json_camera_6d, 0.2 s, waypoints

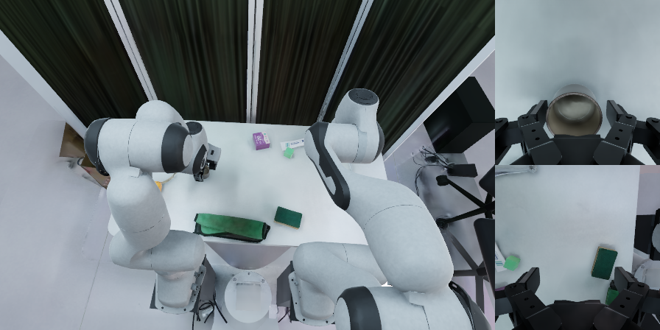R 274 -2 951, 0 49 87, -7 87 -49, 85. L -196 32 1249, -2 49 87, -20 85 -48, 68. Camera 1141, 2 -48 -88
{"right": {"position": [0.274, -0.002, 0.951], "rotation": [0.998, 0.060, -0.029, -0.066, 0.867, -0.494], "gripper": 0.085}, "left": {"position": [-0.196, 0.032, 1.249], "rotation": [0.979, 0.186, -0.082, -0.203, 0.853, -0.481], "gripper": 0.068}}

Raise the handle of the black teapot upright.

{"right": {"position": [0.274, -0.002, 0.951], "rotation": [0.998, 0.060, -0.029, -0.066, 0.867, -0.494], "gripper": 0.085}, "left": {"position": [-0.195, 0.029, 1.246], "rotation": [0.979, 0.186, -0.083, -0.203, 0.858, -0.472], "gripper": 0.076}}
